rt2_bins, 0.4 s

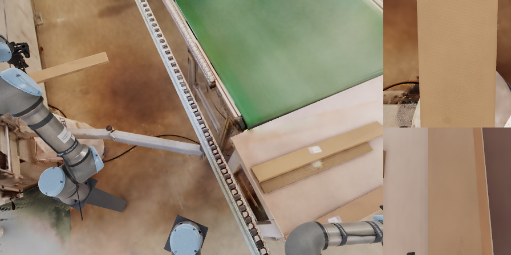R 440 -1119 56, 70 19 -68, -53 -50 -68, 79. L 448 824 168, -2 2 -100, -70 -71 0, 88. Camera 44 -314 1187, 38 15 -91, 37 -93 0

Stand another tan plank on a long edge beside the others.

0 129 129 121 140 110 125 120 128 128 128 128 128 128 0
